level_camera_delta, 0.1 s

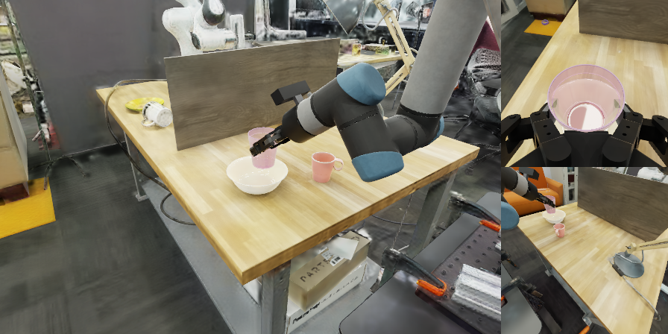R 31 317 663, -56 64 53, 69 1 72, 66. Camera 441, -1 49 87, 100 2 0

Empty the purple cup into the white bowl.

R500499501484500483460
